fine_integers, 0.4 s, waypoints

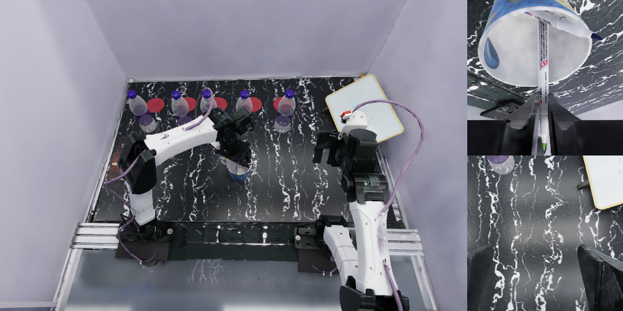R 226 -298 248, 86 2 -51, 2 -100 0, 91. L 224 -30 133, 8 -18 -98, 86 -49 16, 9. Camera -214 -38 958, 49 5 -87, 6 -100 -3
22563,-29795,24797,-27182,-309,-15453,9080,22383,-2953,13285,25570,14687,-271,870

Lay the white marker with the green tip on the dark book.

22550,-29793,24787,-27183,-335,-15440,9080,22253,-3089,14259,25521,14638,-118,0
